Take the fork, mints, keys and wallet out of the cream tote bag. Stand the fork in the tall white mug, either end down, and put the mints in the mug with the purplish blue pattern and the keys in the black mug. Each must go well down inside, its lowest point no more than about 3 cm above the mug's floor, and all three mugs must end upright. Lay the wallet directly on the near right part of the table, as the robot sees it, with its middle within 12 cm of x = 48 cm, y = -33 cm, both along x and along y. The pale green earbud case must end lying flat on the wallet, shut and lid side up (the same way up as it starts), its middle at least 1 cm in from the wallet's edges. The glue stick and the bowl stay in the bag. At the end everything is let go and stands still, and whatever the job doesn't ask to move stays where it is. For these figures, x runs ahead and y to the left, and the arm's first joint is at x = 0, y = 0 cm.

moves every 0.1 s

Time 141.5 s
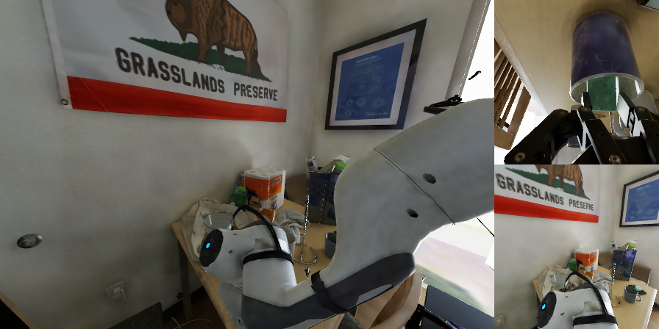C512 R527622349551576540438500578035e586503286

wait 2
R502499499
R502499499
R502499499
R502499499
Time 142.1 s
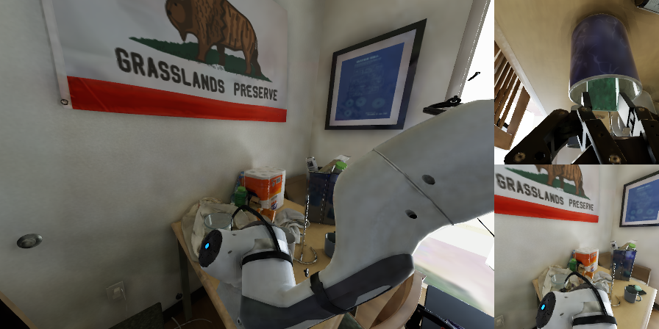C512 R527622349550576540438500578035e586504286

R502499500
R502499500
R502499500
R502499500
R502499500
R502499500
hold
R501499500500500500514
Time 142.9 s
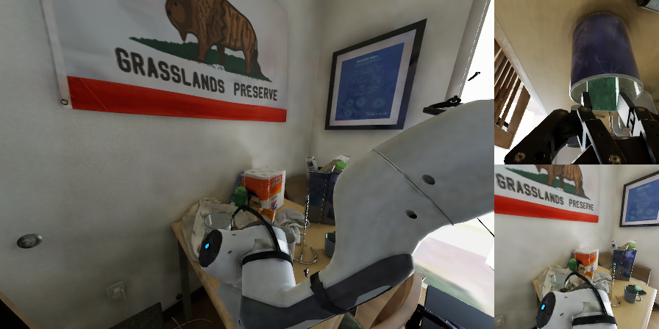C512 R527622349551576540438500578035e586504286

R501499500500500500509
R501499500500500500509
hold
hold
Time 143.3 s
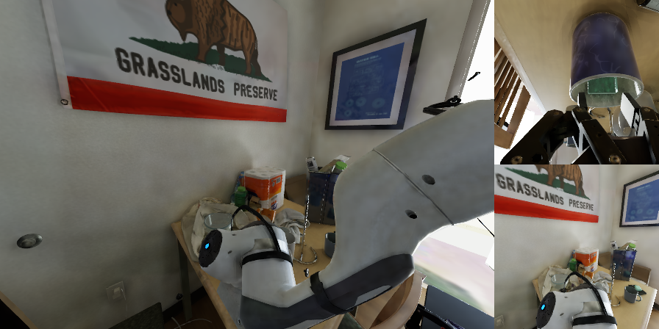C512 R527622349551576540438500578044e586503286

hold
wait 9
R496482497
R492466494
R485459501499499503500
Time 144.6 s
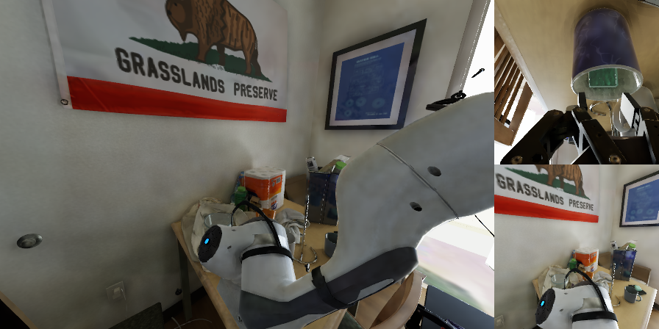C512 R527618349551577539438501578044e587502286

R480459510499498506500
R479474524499497509500
R480489534498496510500
R479502541498495512500
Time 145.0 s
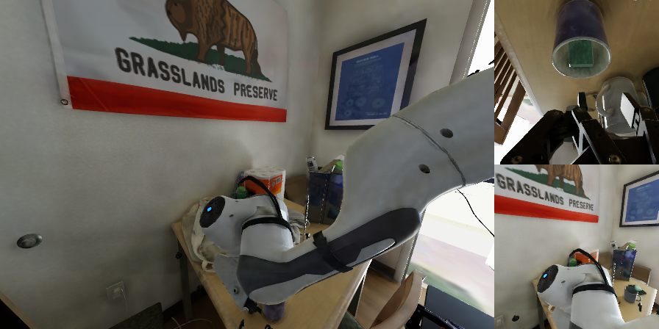C512 R521609354543581539436497577044e591497289

R480509544498495513500
R479511545497494514500
R479510544497494516500
R478509541496494516500
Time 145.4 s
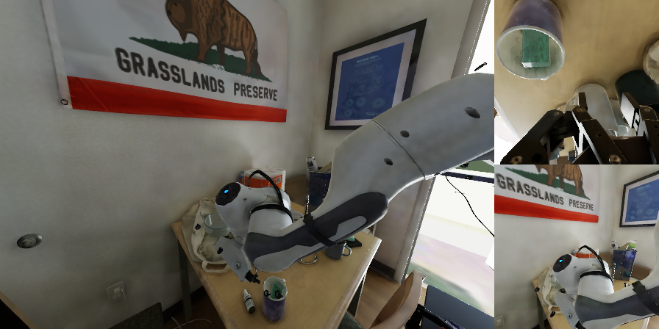C512 R516611369530587539433490573044e591497295

R478509541496494517500
R478508540495494517500
R477509540495494517500
R481508529496495513500
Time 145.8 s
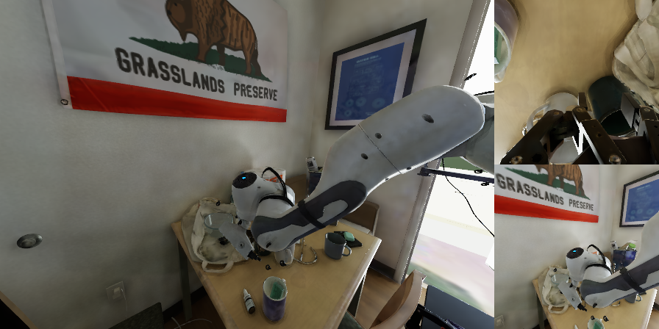C512 R511612382513592536431482571044e592497302

R480509529496495513500
R478512530496494513500
R474514535496494515500
R479514530497495512500
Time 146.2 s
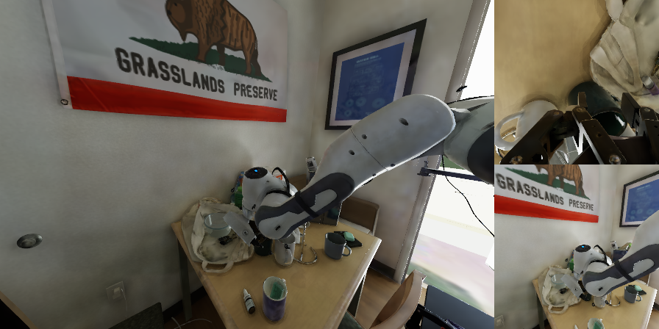C512 R507612392499595533431476568044e594498308

R478515532498496511500
R475517532498495511500
R472518534497495512500
R471520538497495513500
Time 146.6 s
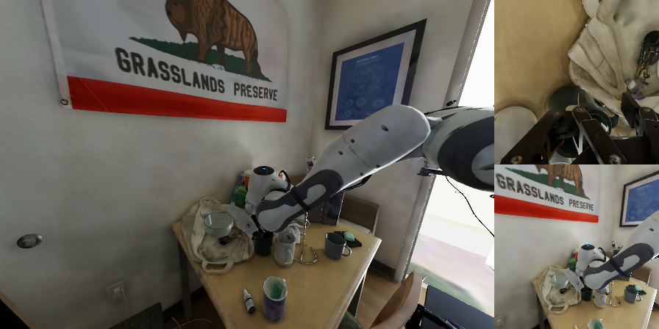C512 R504614400488595529431471566044e594501316

R471521543497495514500
R470523546497495515500
R470524547497495516500
R472523539497496513500
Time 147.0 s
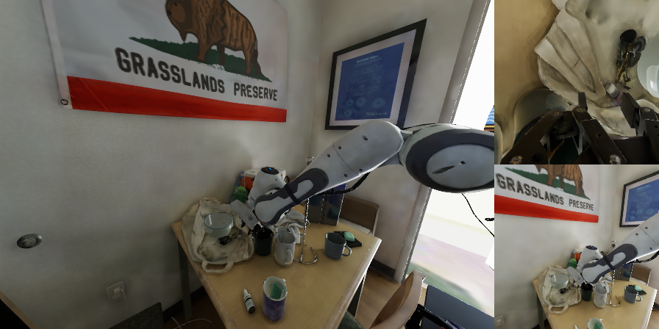C512 R499617412474593525432464564044e596507327

R474522535498496512500
R474520530498496511500
R475518525498497510500
R478517523498498509500
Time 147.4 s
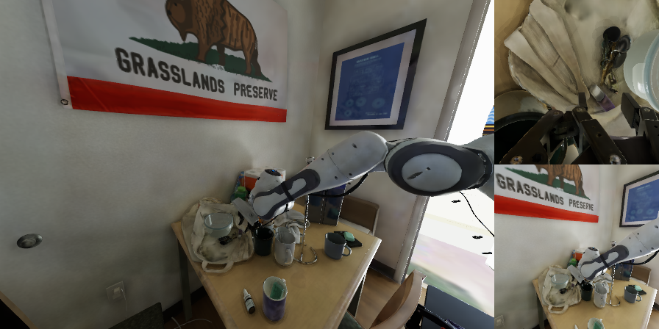C512 R495619420465591522433459562044e597514335

R481516520499498508500
R483516518499499507500
R484515515499499506500
R485515514499499506500
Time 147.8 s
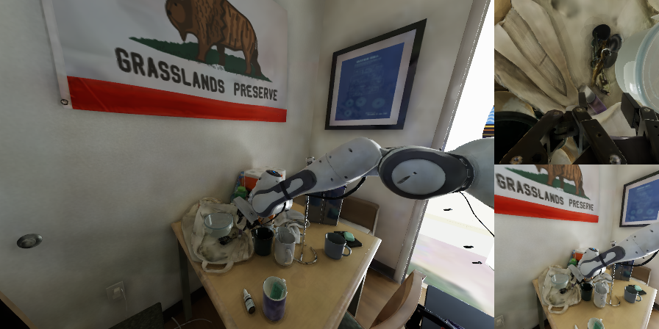C512 R493621424460590521434457561044e598518339

R486515513499499506500
R487515513498500506500
R489514511499500505500
R490513509499501504500
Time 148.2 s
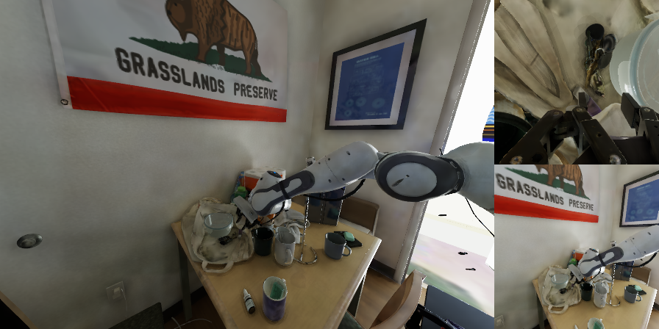C512 R491621427457588519434455561044e598521341

R491512506499501503500
R492512504
R492512503
R493512503
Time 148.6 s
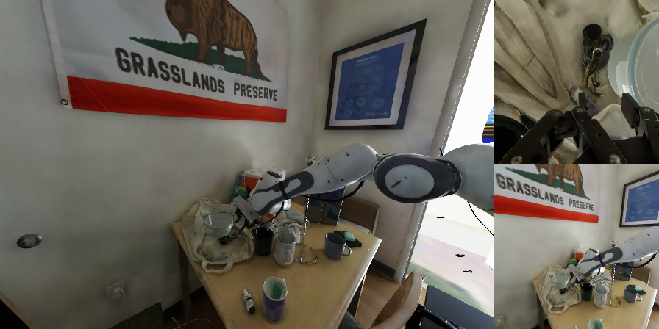C512 R490622427456588519435455561044e598523342

R495511503
R496508503
R498504502
hold
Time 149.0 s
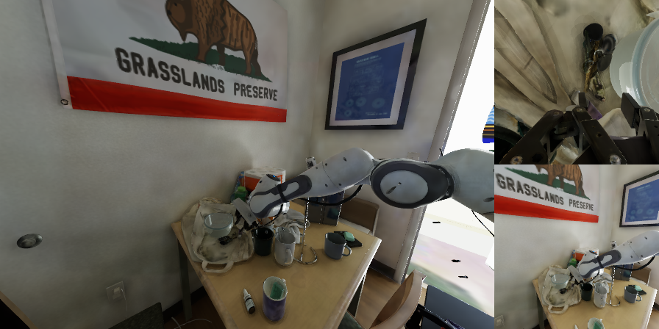C512 R489625428455588519436454562044e597526342

R499497500
R500497499
R501498499
R502499498
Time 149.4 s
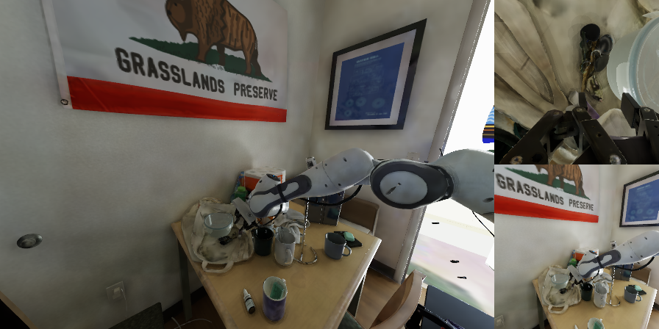C512 R488625428455587519436454562044e597527342

R502500498
R502500498
R502500498
R502500498
R502500498
R502500498
R502500498
R502499498
R502499498
R502498499
R501498499
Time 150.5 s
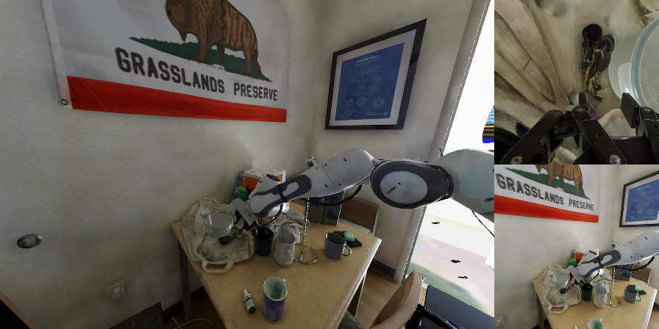C512 R489625428455587519436454562044e597526342

R501498499
hold
hold
hold
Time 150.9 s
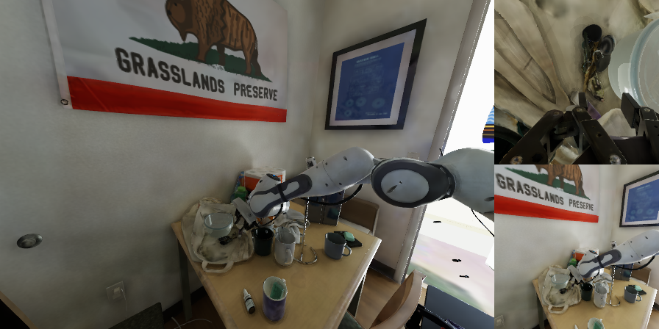C512 R489624428455587519436454562044e597526342

hold
hold
hold
R494510503501500499484
R489520505502501498484
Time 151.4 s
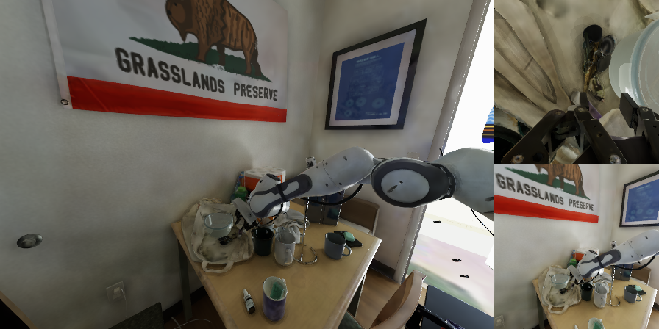C512 R489625428456588519436454561036e597526342

R484530507503502497487
R479537509504503497500
R480531509503503498500
R480529510503502498500
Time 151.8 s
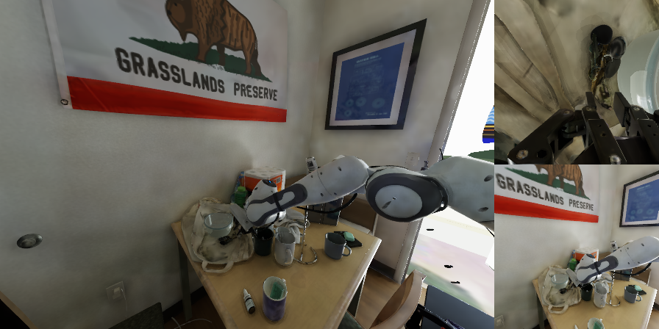C512 R486632427458588521435454561028e594533341

R481525512502502499500
R484520513502502499500
R486520513
R488519512
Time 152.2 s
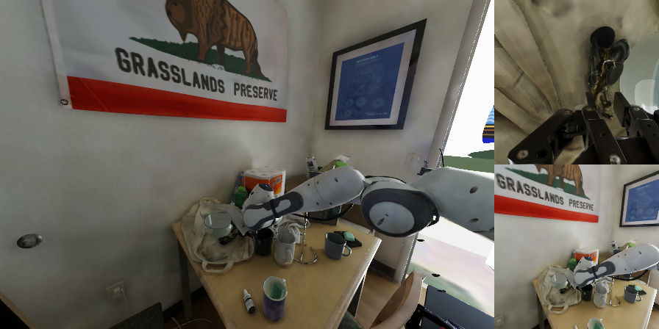C512 R483637429458588522435454561028e592541341

R489518511
R491515509
R493514508
R494514506
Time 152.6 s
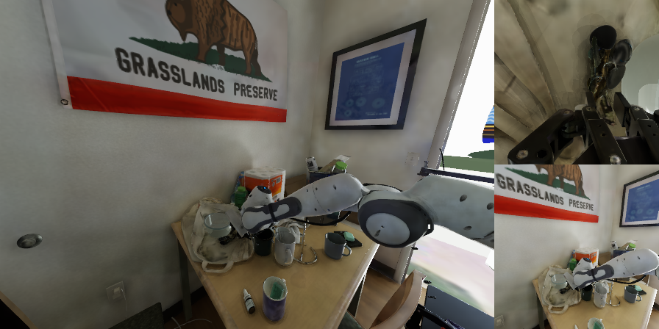C512 R481640430458588522435454561028e591547341

R496515505
R497516505
R498514504
R498511505
